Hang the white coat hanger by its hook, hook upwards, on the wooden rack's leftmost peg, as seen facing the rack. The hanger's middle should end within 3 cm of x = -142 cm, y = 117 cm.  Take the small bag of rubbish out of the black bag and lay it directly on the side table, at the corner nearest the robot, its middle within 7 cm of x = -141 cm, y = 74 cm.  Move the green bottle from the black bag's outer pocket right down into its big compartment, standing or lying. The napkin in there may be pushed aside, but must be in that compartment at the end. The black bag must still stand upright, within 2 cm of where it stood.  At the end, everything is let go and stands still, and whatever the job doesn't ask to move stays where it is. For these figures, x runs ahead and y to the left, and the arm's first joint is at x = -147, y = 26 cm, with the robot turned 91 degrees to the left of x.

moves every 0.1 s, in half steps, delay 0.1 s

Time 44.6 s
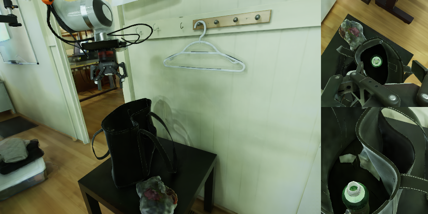C523 R445551415502594467400503502088e424434331

hold
hold
hold
hold
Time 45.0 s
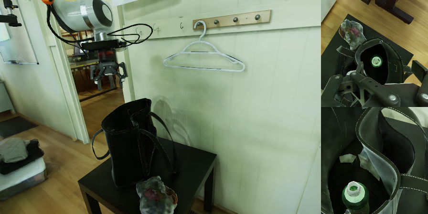C523 R445551415502594467400503502088e424434331

hold
hold
hold
hold
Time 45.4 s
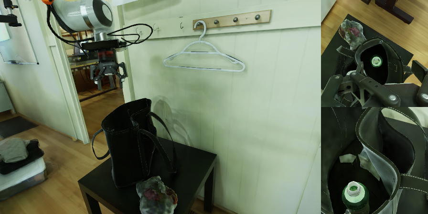C523 R445551415502594467400503502088e424434331

hold
hold
hold
hold
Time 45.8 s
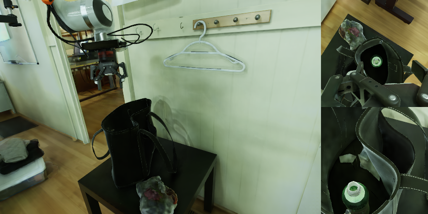C523 R445551415502594467400503502088e424434331

done
